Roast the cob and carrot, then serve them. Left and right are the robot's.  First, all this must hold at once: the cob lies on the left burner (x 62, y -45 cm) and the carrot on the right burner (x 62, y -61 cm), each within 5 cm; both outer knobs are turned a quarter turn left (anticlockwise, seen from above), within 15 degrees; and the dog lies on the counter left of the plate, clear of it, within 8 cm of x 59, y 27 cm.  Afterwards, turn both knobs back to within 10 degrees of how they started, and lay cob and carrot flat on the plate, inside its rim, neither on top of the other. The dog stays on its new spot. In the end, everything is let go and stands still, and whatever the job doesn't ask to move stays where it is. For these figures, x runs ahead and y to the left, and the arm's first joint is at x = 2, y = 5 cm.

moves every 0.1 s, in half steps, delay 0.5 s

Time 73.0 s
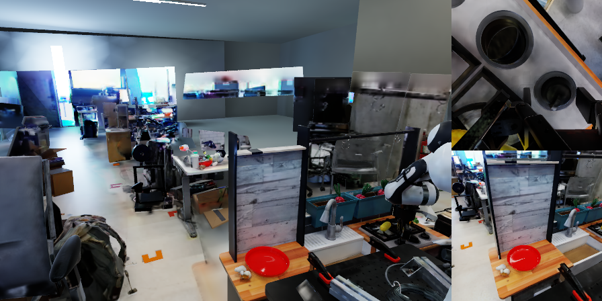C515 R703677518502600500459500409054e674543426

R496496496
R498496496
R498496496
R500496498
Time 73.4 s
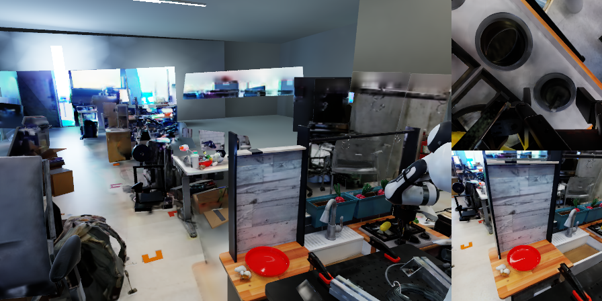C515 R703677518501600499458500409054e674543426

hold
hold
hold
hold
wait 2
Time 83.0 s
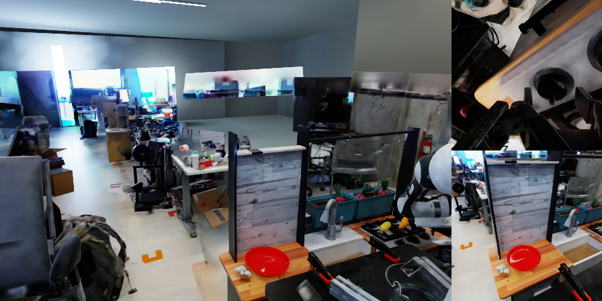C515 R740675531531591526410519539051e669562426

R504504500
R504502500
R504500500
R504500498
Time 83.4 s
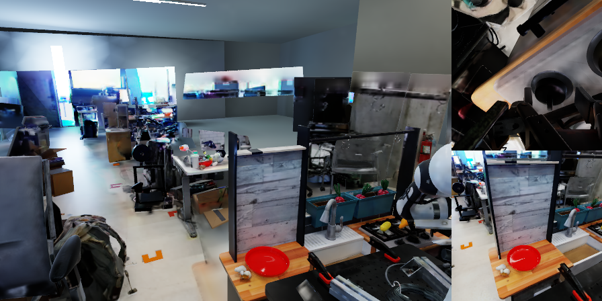C515 R740677531531591526410520539051e668565425

R504500498
R504500498
hold
hold
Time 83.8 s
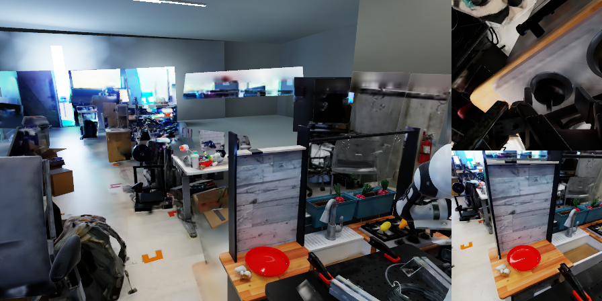C515 R739678531531591526410520538051e668566425

hold
R496502502
R496502502
R496500502
R496500502
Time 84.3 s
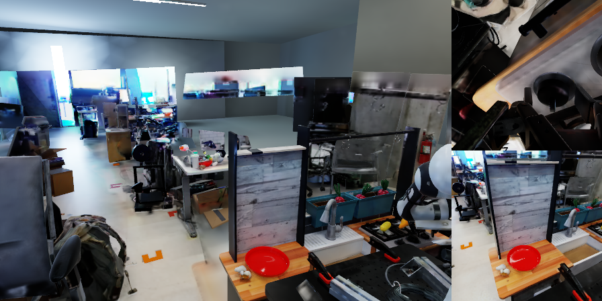C515 R740678531532591526410520539051e668566425

R496500502
hold
R498500502
R498500504
R498500504500500500492
R498500502500500500492
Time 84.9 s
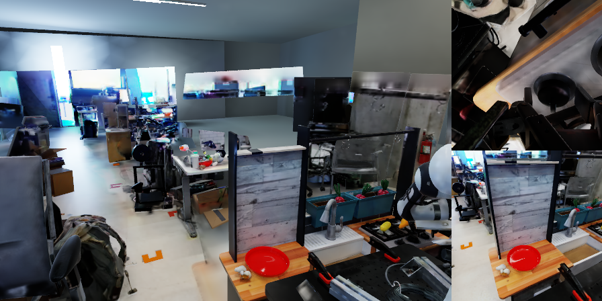C515 R740678531531591526410519539051e668566425

R500500500500500500460
R500500500500500500460
R500500500500500500460
R498502500500500500463
R498502500500500500463
R498502500500500500463
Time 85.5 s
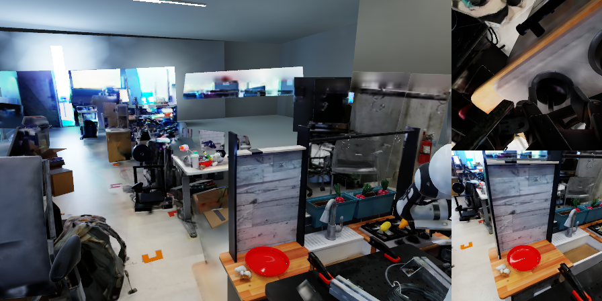C515 R740677531531591527410519540042e668567425

hold
hold
hold
hold
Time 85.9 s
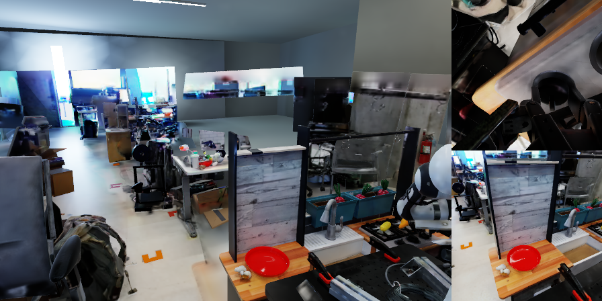C515 R740677531531591527410519540037e668567424

R496504498502508502490
R496508498504516504490
R496508498509530509490
R496508498513540513490
R496508498515546515490
R494508499517548514490
R494508499517550514490
R494508499517550514490
R494510499517552514490
R494510499517552514490
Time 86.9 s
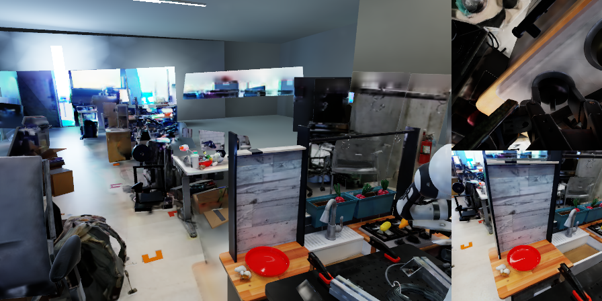C515 R740677531531591527415513552037e668567425

R492510499517552514490
R492510501517552514490
R492510501520552516490
R492510501520552516490
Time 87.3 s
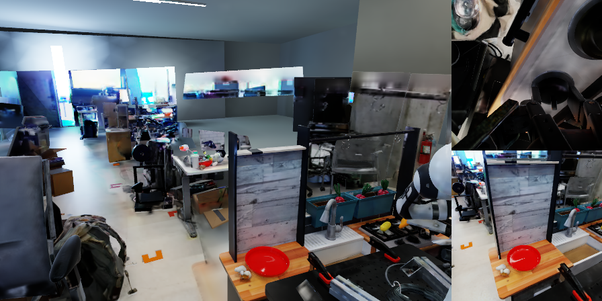C515 R741677531531591527429502571036e667567425

R492510501517546514490
R492510501515540513490
R492508503511528507490
R492508503509518505490
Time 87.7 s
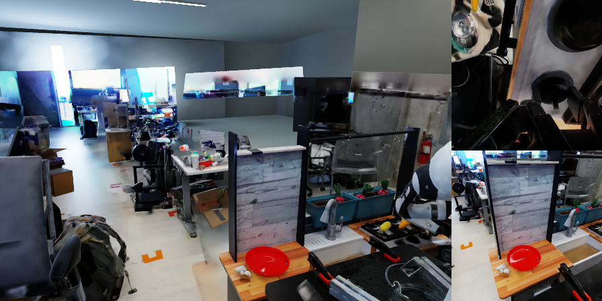C515 R741677531531591527449492586036e667567425

R492506505506510503514
R492502505506506501512
R492500505500488496512
R496498504491468489506
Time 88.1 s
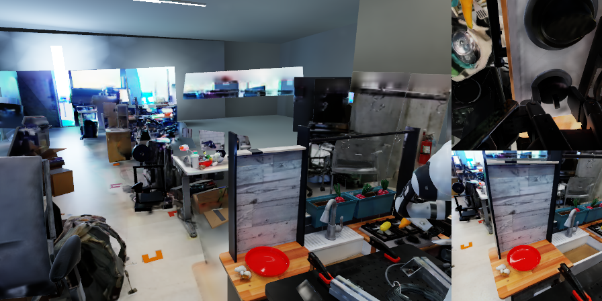C515 R741677531531591527468483593036e666567425

R504494500480438480500
R506492499471414473500
R508490499467400467500
R510488501465392465500
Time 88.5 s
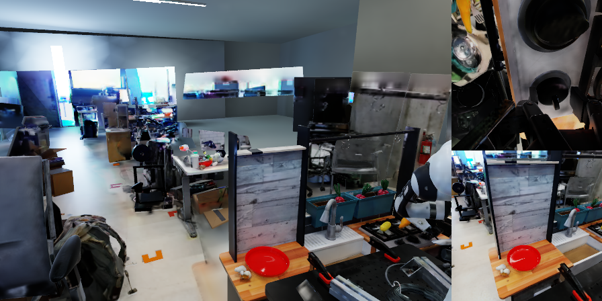C515 R740677531530591527472482594045e666567426

R508486501467404469500
R508486501471418475500
R508490497480446484500
R506492495487468489500
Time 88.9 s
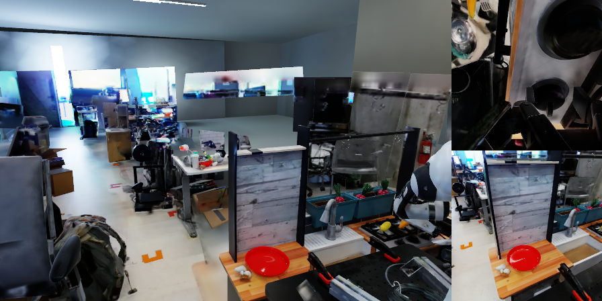C515 R739678531530591527445494583048e666568425

R505494493491484495500
R505494493494490497500
R505494491496494496500
R505496491496494498500
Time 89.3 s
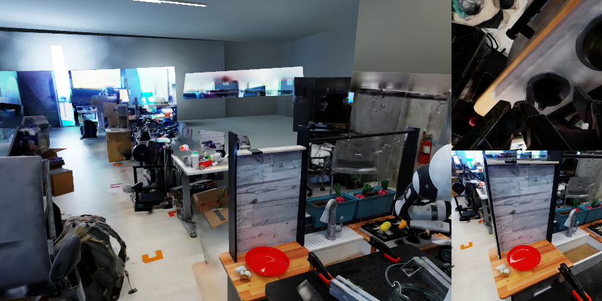C515 R739678532531591528414514550048e667568425

R505496491e512484499
R505496491
R507496491
R505496493
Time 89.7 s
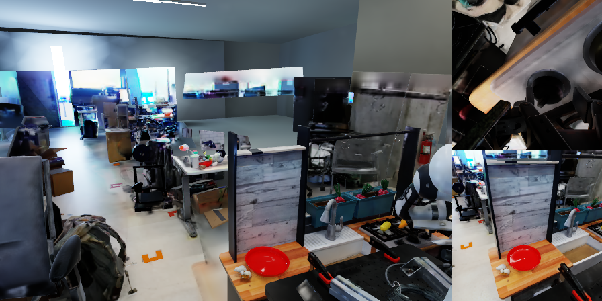C515 R739678532531591528411518542048e668568424

R502496498
R500496500
hold
hold
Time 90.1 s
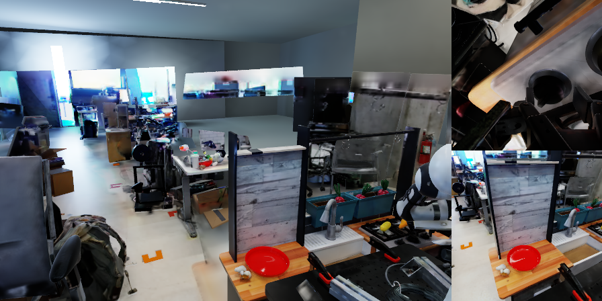C515 R740678532531591528410519538048e668567424

hold
hold
hold
hold
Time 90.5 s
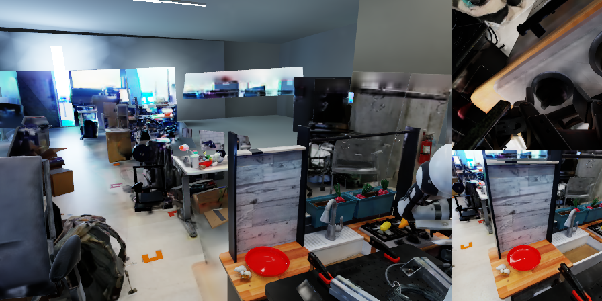C515 R740677531531591527410519539048e669566424

R500502502
R500504500
R500504500500500498495
R500506500500500498495
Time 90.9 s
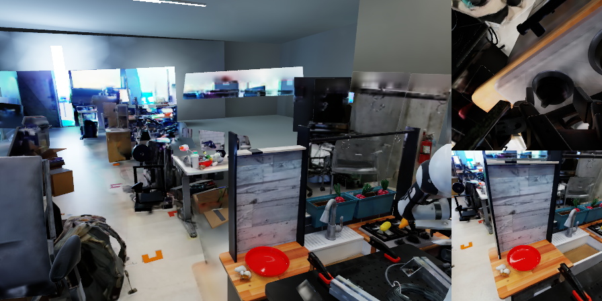C515 R740677531531591527410519539048e669565424

R500506500500500498460
R500506500500500498460
R500506500500500500460
R500506502500500500464
R500506502500500500464
R500506502500500500464
R500506502
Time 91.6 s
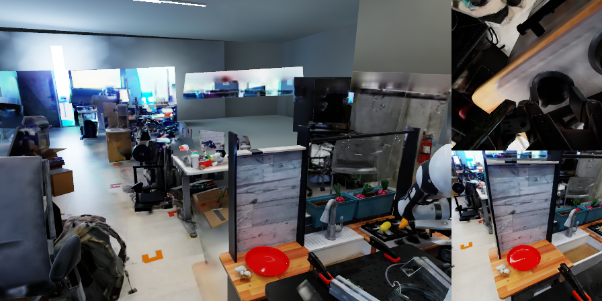C515 R740677531531591527410519540038e669565424

R500506502
R500506502
R500506502
R498508500502508502490
R498512498506516503490
R498512498511530509490
R498512500513540511490
R498514498517546514490
R496514500518550516490
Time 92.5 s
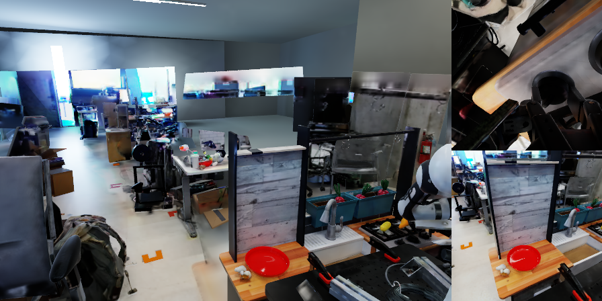C515 R740677531531591527410519540036e669565425

R496514500520552516490
R496516500520552518490
R496516500522552518490
R496516500522552518490
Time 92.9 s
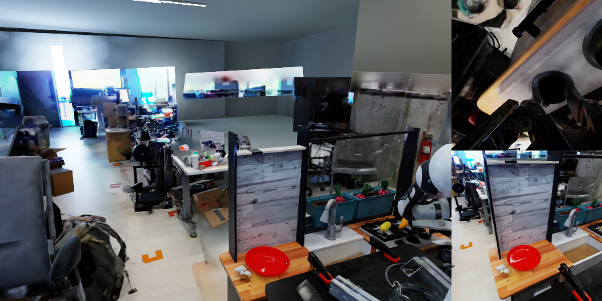C515 R740677531532591526416514552036e669565425

R494516501522552516490
R494516501522552516490
R494516501522552516490
R494518501522552518490
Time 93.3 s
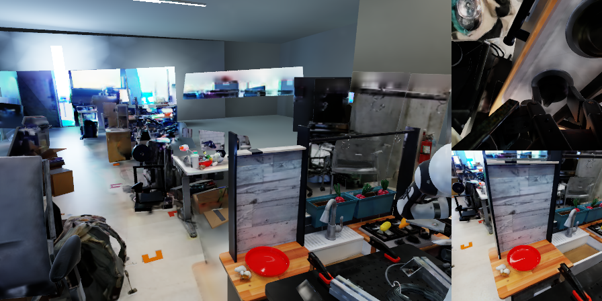C515 R740676531532591526431503572035e668565425

R494518503520546516490
R494518503517540512490
R494516503513526509490
R494514505511516505490
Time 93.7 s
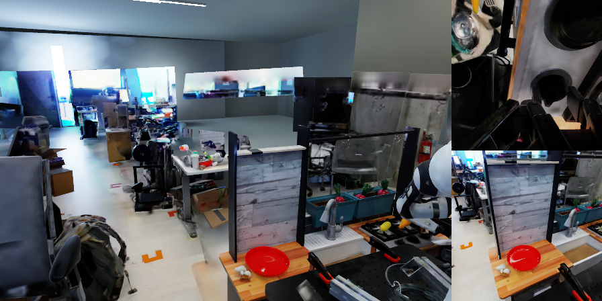C515 R741676531531591526451492587035e668565425

R495512507508508503514
R495510507506504501513
R495510507506502501514
R495510507506502501508
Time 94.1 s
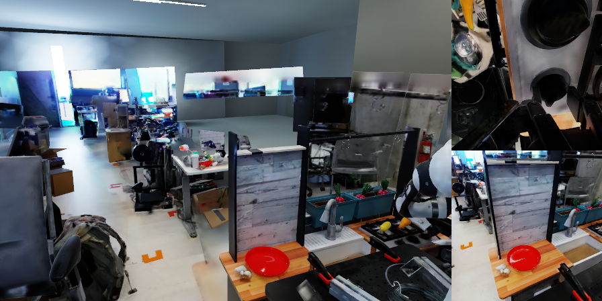C515 R741676531531592526472483594035e667565426

R497508508506500501500
R497506508
R497506508
R497506508
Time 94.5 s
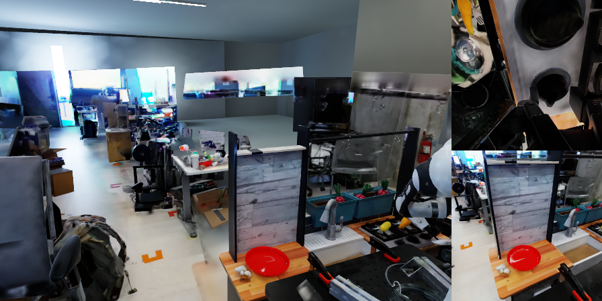C515 R741676531531592525477481595044e667565426

R497504506
R499502506
R501498506
R502498504
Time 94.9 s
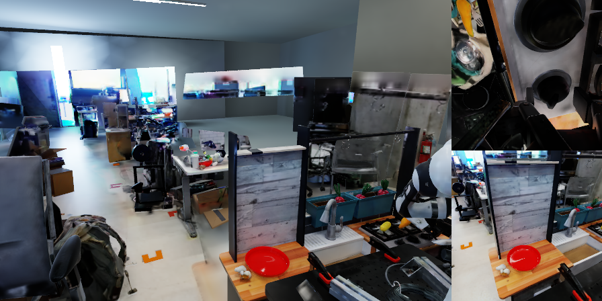C515 R740677531530592526478480596048e667565426

hold
hold
hold
hold
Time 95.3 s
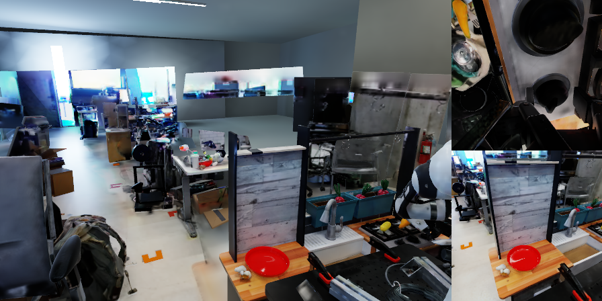C515 R740678531530591528477479595048e667566426

hold
hold
R500476498
R498452498
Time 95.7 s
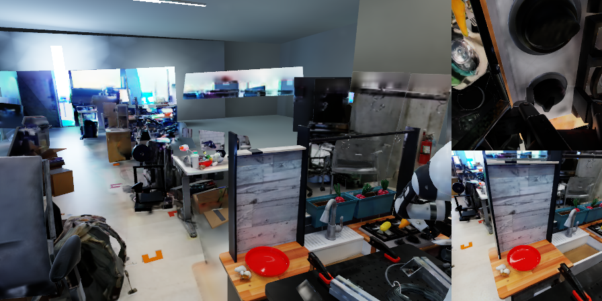C515 R740677532531591528477478595048e666567425

R481426510496490496500
R460406518491478493500
R429410531485458487506
R405424535478444482506
R400444530478442482507
R404460525480444482500
R419470518482450484500
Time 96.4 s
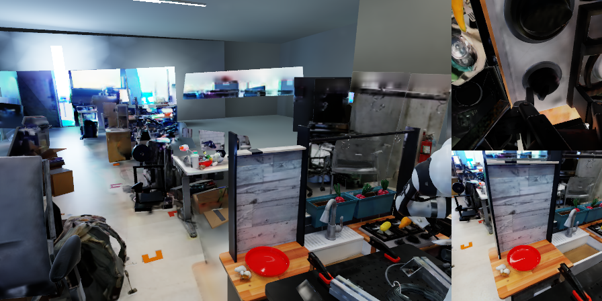C515 R741673534532590530474478594048e666563427

R433474512485456487500
R446476507489466491500
R456478504491474493500
R468482497493482495500
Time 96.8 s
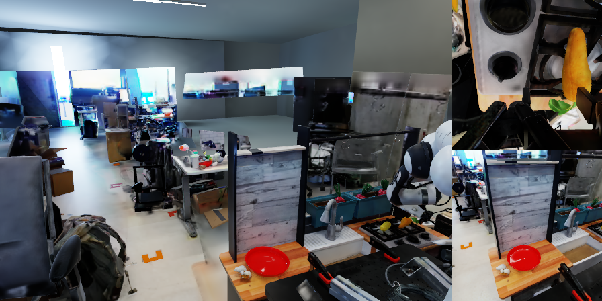C515 R731662542532590531450488586056e662552432

R473486493496488498500
R479488490496492498500
R481490490
R481490490
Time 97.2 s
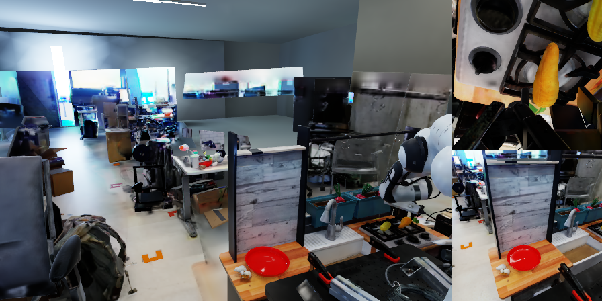C515 R723659546532589532433497575057e659548434

R481490492
R483494488
R486504481
R492516475496502504500
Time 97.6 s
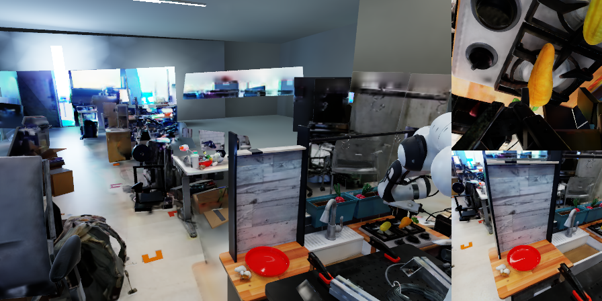C515 R721659546532589532430500571057e658547434

R496522474496504502500
R500522480
R503514490
R504506498
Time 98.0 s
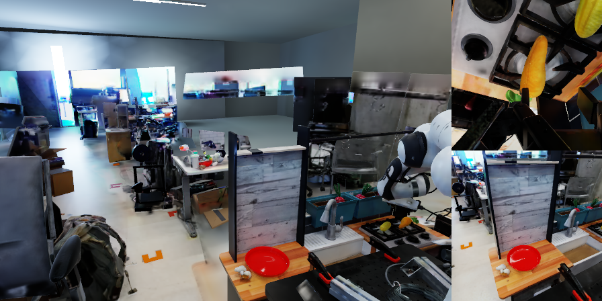C515 R720655548532589533428500569057e658545434

R504498504
R505496506
R505498506
R505498506
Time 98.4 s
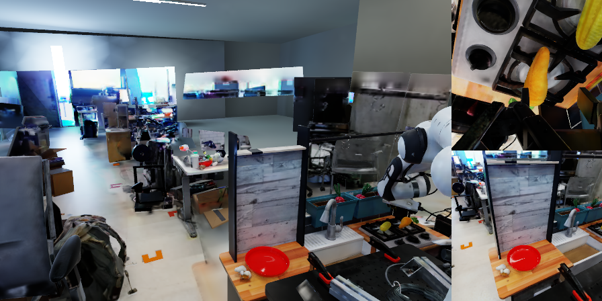C515 R719657545531590531428500570057e658542435

R504498504
R504498504
R504500504
R502500504
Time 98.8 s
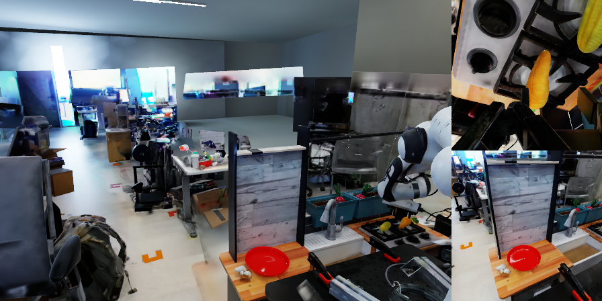C515 R719658545531590531429500570057e658542435

R500502504
R500504502
R500504502
R500506500
R500506500
R508526503502504498500
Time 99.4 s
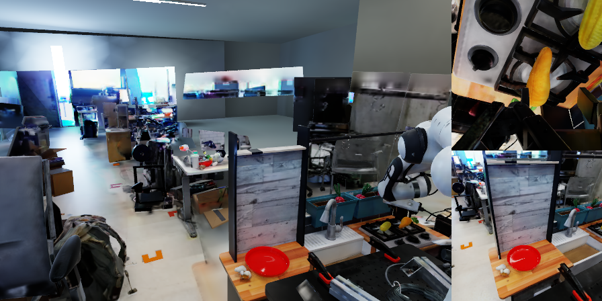C515 R719657545531590531429500570057e658542435

R516544504506508495500
R519562508505508493500
R519574510507508493500
R513570515506504495500
R511564515506502497500
R509546515
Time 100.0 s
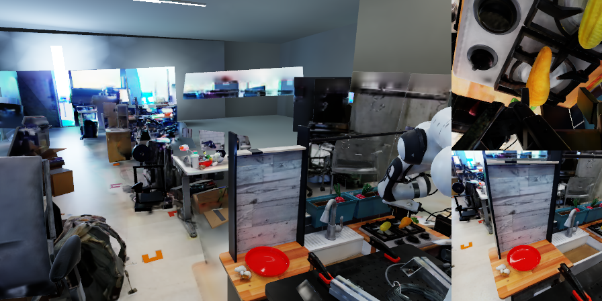C515 R720658545532589531430500571057e658544434

R511532515
R511518511
R511508509
R509504505
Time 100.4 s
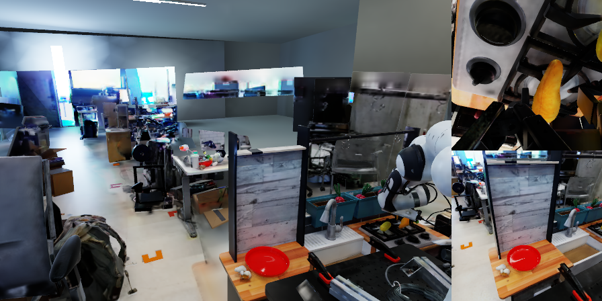C515 R722667545536588532432502573057e657556433

R508502501
R508500499500502504460
R508502497500504504460
R506502497500502504460
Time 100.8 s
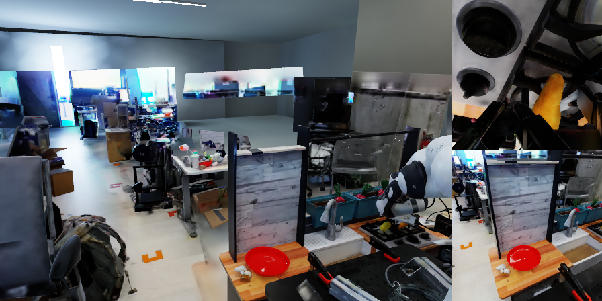C515 R722673546537587533432502573057e658567429

R502502498500500502460
R500502498500500502467
R498502500498498502477e502504498
R498500500498498500483e502504498
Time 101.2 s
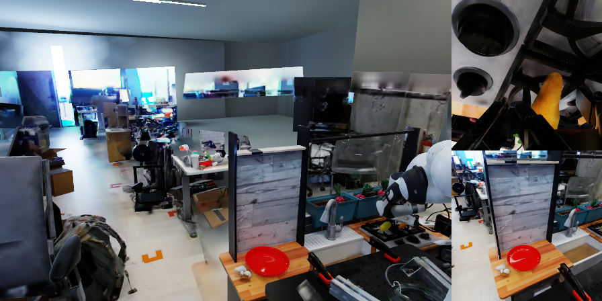C515 R722673547537587533432501573049e659570428

R498500500500498500483e502502498
R500500500500500500483
hold
hold
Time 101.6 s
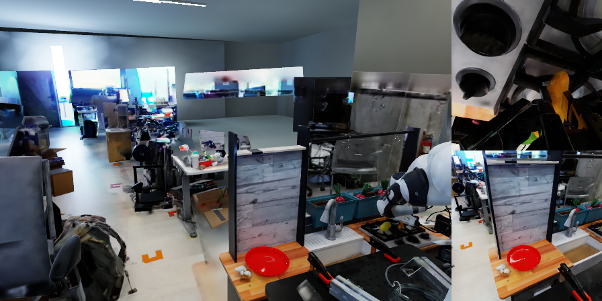C515 R723673547536587533433500574017e659571427

hold
hold
hold
hold
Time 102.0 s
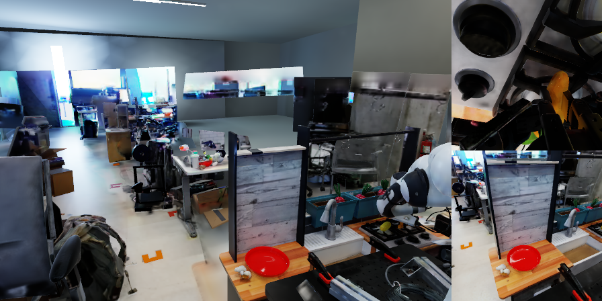C515 R723673547536587533432500574017e659572427

hold
hold
hold
R498474498
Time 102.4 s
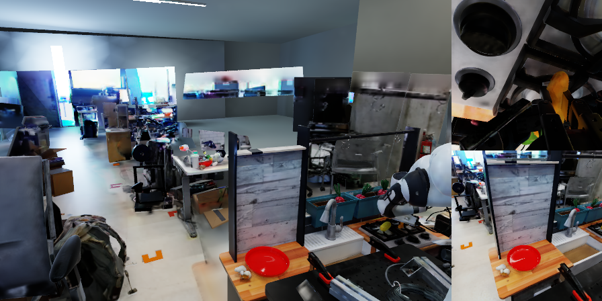C515 R723673547536587533432500574017e660572426

R496448496
R466418479
R432396458496498500490
R382418421489496507490e427240561
R346476354473494513490e414246544
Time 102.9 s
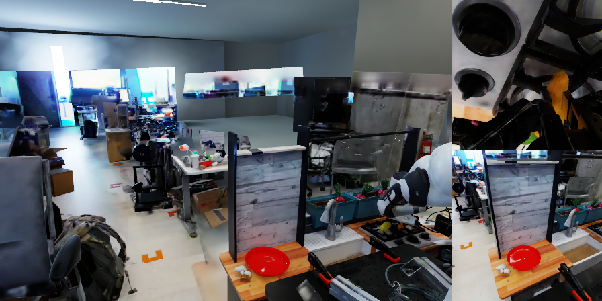C515 R723673547536587533433500574017e660571427

R321540290463494516490e402268527
R304576251462494518490e391290514
R290584231462494518490e382306503
R279578222461494516490e373316494
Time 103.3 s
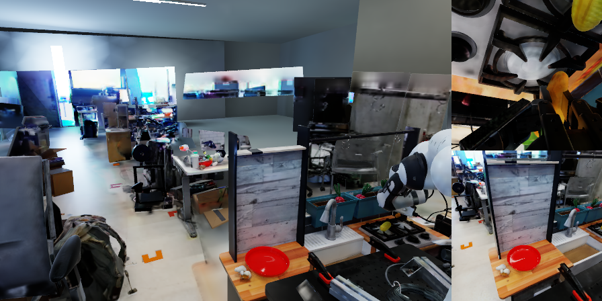C515 R720657556537583542431495572017e658558432

R278566218461494516490e370328486
R286554215463496514490
R305544219465496513490
R332534233467498511490
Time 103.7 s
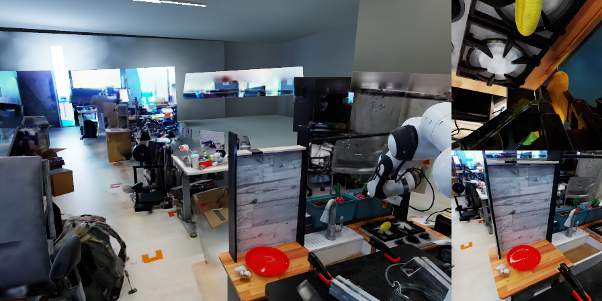C515 R703650555533585542427495568017e649538437

R356514273475500508490
R368482334487498507490
R364464378491498507490
R360460399493496507490
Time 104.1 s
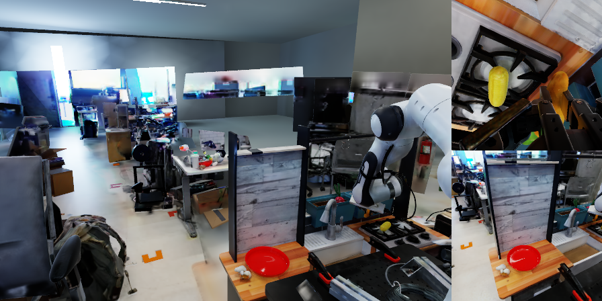C515 R670656538524590536422496562017e634523438

R355462413498496504490
R352468420500496504490
R349474428506494499490
R349476436510494497490
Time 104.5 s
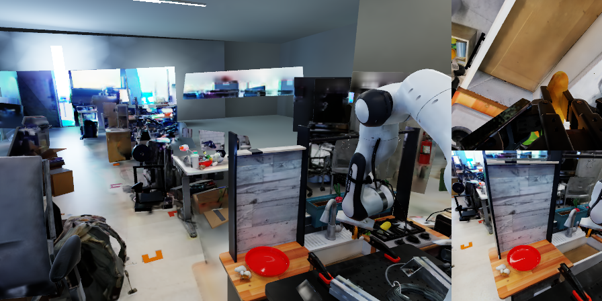C515 R642665507518596523419501559017e618512434

R352476448514492495490
R353476458516492495490
R355478472518492494490
R356482482518492494490
